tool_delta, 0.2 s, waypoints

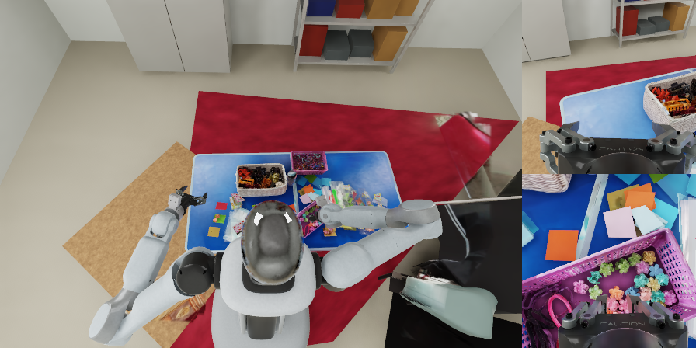R 307 1387 459, -5 97 26, 97 -2 26, 28. L -279 1190 535, 24 59 77, 95 1 -30, 101. Camera 1432, 2 89 46, 100 -2 0

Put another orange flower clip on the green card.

R500500504500500500499
